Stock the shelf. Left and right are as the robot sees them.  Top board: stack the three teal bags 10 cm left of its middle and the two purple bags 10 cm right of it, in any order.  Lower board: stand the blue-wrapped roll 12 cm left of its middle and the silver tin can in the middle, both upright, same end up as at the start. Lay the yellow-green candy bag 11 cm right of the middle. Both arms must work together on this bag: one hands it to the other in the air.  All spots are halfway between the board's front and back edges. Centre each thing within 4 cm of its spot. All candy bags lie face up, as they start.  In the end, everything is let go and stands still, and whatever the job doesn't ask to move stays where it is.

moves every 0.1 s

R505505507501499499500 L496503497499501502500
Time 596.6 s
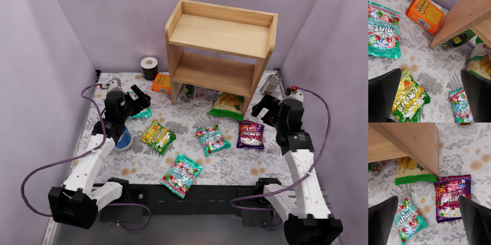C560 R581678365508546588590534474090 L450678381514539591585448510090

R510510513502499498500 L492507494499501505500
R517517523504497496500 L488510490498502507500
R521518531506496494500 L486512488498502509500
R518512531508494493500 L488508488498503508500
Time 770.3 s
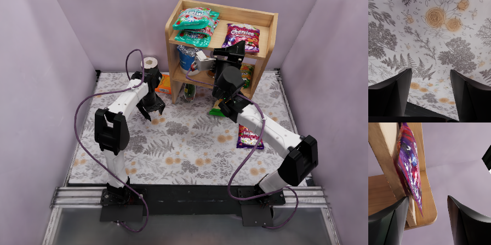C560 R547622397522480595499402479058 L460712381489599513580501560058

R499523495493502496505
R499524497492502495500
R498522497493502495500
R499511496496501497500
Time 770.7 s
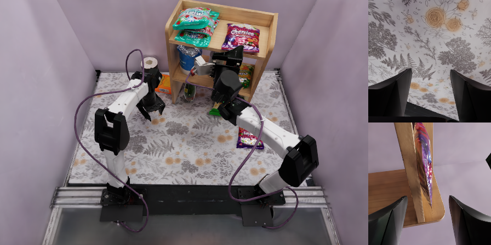C560 R547628397523483596496401484061 L460712381489599513580501560058

R499505495497501498500
R499502495
R499500495
R498500495
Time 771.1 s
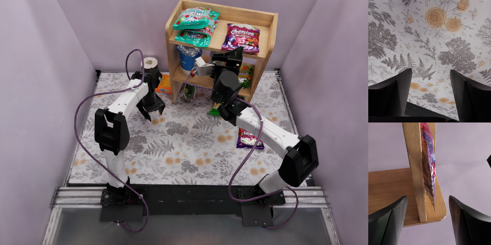C560 R547629396523484596496401485061 L460712381489599513580501560058

R498500495
R498500496
R500499497
R501498498
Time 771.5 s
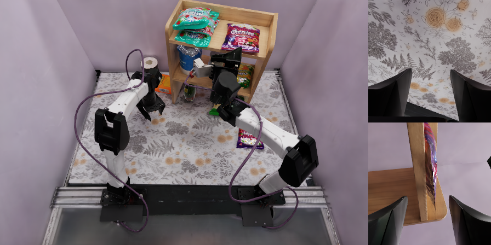C560 R546630396523485596495401486061 L460712381489599513580501560058

R502497498
R502496498
R502495498
R501496498
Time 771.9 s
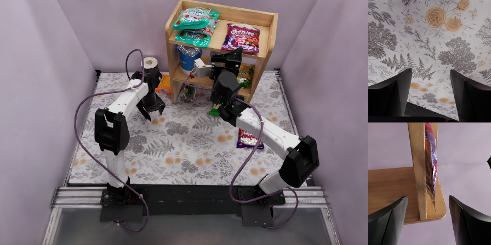C560 R547630395523486596495401487061 L460712381489599513580501560058

R500497499
hold
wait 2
R501499508494498501500
R502499515488496502500
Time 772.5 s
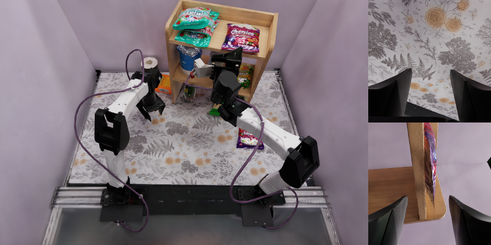C560 R547630395523486596494401487061 L460712381489599513580501560058

R503499522482494504500
R503505527479493505500
R499528526480494502500
R494551524483494499500
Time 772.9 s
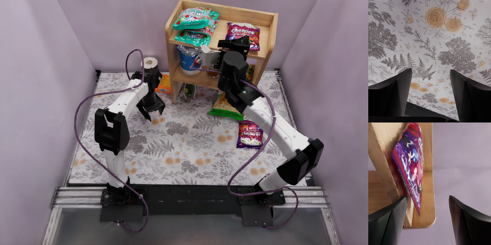C560 R550621399521498598502400497061 L460712381489599513580501560058

R492557519487495498500
R492559519489496498500
R494559525487497497500
R497559530486498496500
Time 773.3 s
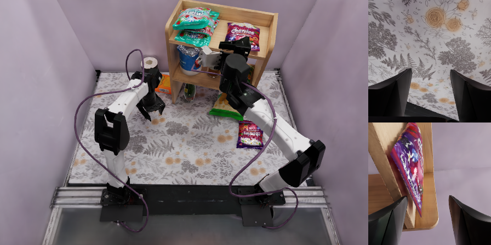C560 R550621399518495598505400494060 L460712381489599513580501560058

R500559537485498495500
R503560542484499494500
R501561539483500493500
R499563534482500493500
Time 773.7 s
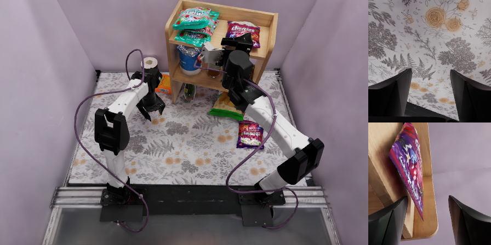C560 R552620402517493598506401492060 L460712381489599513580501560058

R499564533482500493500
R499565532482500493500
R498565531481500493500
R498566529481501492500
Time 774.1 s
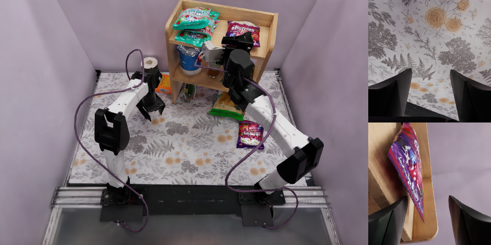C560 R552620403516492598507401491060 L460712381489599513580501560058

R498566529481501492500
R498566529481501492500
R498566529481501492500
R498566529481501492500
R498566529481501492500
R498566529481501492500
R498566529481501492500
R498566529481501492500
R498566529481501492500
R498566529481501492500
R500500500500500500500
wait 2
R502503502
R502503503
R500502500499500500530
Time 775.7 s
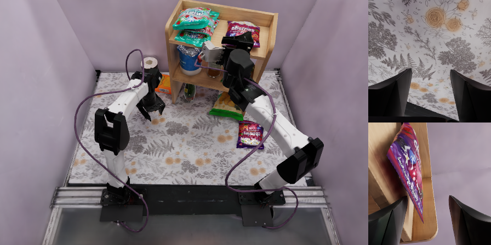C560 R552619403516492598507401490064 L460712381489599513580501560058

R499501497499500500529
R496504492498500499522
R494514491495501498500
R490514479496501498500
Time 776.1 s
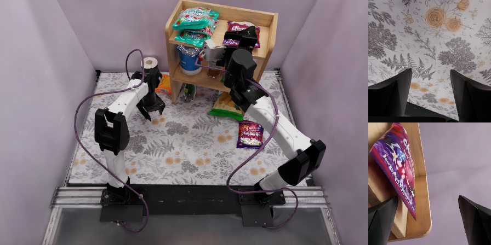C560 R552617400516490598507401488089 L460712381489599513580501560058

R488513469496501499500
R487510461497501499500
R489506457
R493503460499503500500
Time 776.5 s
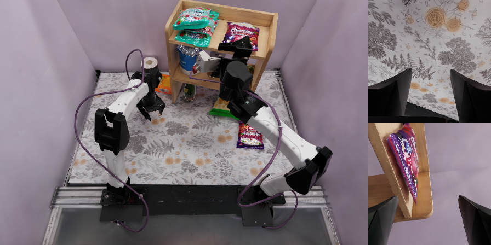C560 R546618389513492599507401491090 L460712381489599513580501560058

R504510466498507506500
R515519472496511513500
R523530481495514519500
R525537486495515522500
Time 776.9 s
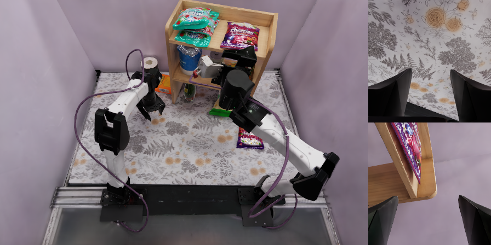C560 R549621380521495598517402491090 L460712381489599513580501560058

R526540490496516524500
R526542492497516524500
R528542493498516525500
R530543494499517525500
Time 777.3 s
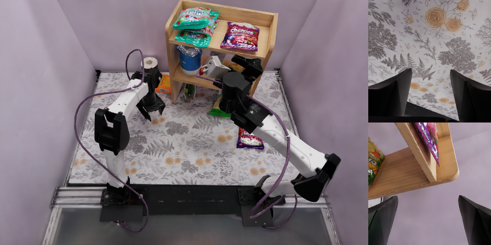C560 R556631378533504594537408490090 L460712381489599513580501560058

R531543493500517525500
R530543493500517525500
R529544493500516524500
R528543493501517524500
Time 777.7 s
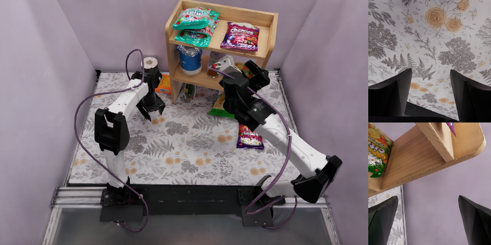C560 R564641377545513589556419484090 L460712381489599513580501560058

R528544492501517524500
R527544491501517523500
R526545490501518523500
R525545490501517523500
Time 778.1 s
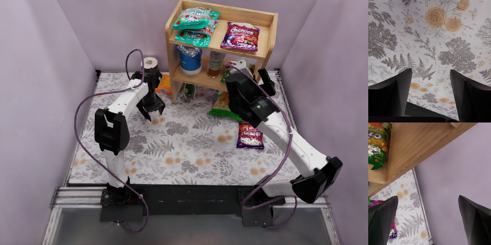C560 R572651375554523581569434472090 L460712381489599513580501560058

R522545490501517523500
R520546490500517523500
R518545489500517523500
R517546489499517523500
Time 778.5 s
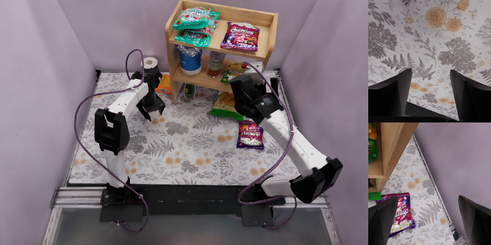C560 R578659372560532573576449460090 L460712381489599513580501560058

R515546489498517522500
R513547488497517522500
R511546489497518522500
R510547489496518521500
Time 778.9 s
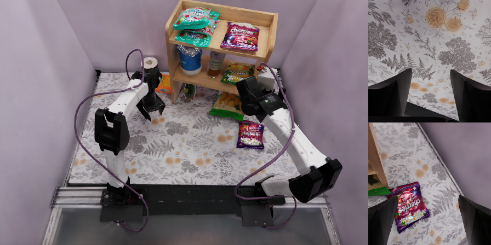C560 R583670369563546563578470445090 L460712381489599513580501560058

R509546489496519521500
R508545489495519521500
R507543489495519521500
R506542489495519520500
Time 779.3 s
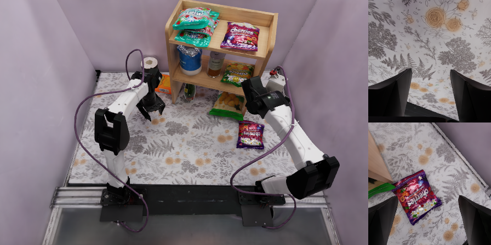C560 R586679367562560551571485431090 L460712381489599513580501560058

R504542489494519520500
R503542490494520520500
R502541491494520520500
R502541491494520520500
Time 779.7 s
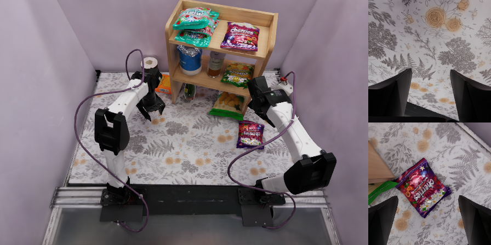C560 R588688365557572540559498419090 L460712381489599513580501560058

R500540490493520520500
R500538491493520520500
R499538491493520520500
R498538491493520520500
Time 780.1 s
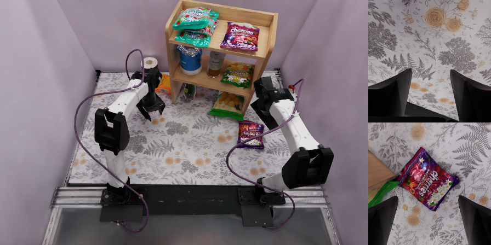C560 R589696365548583529542507410090 L460712381489599513580501560058

R497538491493520520500
R496537492492520520500
R495537493492520520500
R494536495492520520500
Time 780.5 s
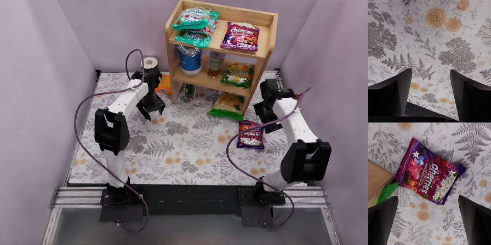C560 R589704364536592518523510403090 L460712381489599513580501560058

R493536496492521520500
R491535499493521520500
R491534501493521520500
R490532501493519518500
